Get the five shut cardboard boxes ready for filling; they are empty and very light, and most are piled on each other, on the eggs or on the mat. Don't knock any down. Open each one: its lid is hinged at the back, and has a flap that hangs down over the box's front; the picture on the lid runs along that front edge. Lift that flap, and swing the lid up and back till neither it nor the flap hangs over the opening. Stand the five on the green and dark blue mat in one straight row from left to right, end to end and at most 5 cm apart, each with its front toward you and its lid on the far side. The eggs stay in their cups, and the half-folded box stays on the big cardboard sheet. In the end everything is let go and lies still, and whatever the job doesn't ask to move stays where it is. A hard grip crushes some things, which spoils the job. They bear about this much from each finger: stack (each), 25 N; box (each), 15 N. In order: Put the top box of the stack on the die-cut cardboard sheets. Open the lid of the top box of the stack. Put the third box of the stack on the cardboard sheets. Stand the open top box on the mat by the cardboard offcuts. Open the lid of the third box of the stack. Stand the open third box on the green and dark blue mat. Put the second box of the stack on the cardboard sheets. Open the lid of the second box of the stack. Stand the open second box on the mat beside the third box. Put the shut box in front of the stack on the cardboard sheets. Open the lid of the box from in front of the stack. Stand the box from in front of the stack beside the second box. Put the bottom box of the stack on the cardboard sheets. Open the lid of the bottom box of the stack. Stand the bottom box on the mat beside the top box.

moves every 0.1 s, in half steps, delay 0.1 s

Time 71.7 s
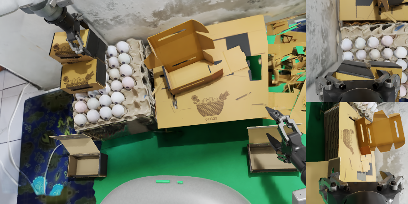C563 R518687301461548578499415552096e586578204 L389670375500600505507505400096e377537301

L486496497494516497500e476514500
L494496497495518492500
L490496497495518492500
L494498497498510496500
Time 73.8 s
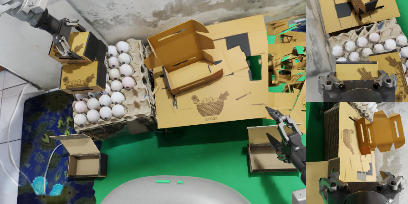C563 R518687301461548578499415552096e586578204 L384673373526596495483500402088e364551301

L500490500500500500495
L500482500500500500507
L498474500
L498472500
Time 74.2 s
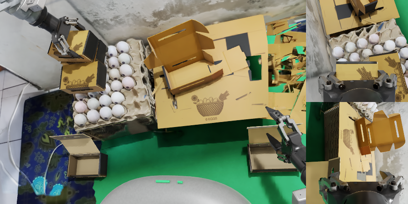C563 R518687301461548578499415552096e586578204 L384671374527596495482500402088e364550301

L496482500
L496494498
L496502496
L496500498
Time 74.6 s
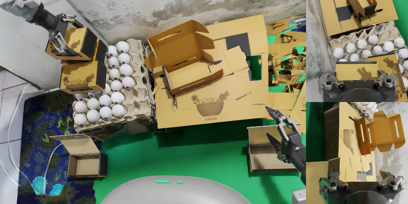C563 R518687301461548578499415552096e586578204 L384668374527596495482500402088e363547300

L496500500
L496500500
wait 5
L501486474
L503474449500498500500
L513472432500498498500
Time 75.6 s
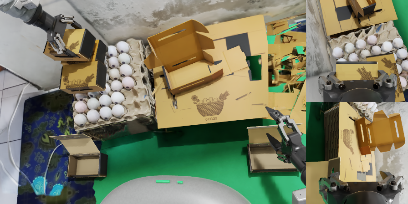C563 R518687301461548578499415552096e586578204 L384666371526596496484501401088e362543298

L525480427498498498500
L535484426
L541486432498500500500
L546490437e483466472
